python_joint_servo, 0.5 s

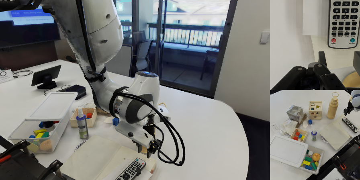R joints -62 43 22 -120 -38 156 -3, 452 -322 125, 1 1 -100, 14 99 1, 42. Camera 7 -536 648, 78 45 -44, 50 -87 -1
arm.servo_j([-1.076, 0.751, 0.383, -2.087, -0.660, 2.730, -0.055])
arm.gripper.move(0.042)

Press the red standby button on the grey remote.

arm.servo_j([-1.073, 0.750, 0.382, -2.085, -0.657, 2.725, -0.056])
arm.gripper.move(0.001)
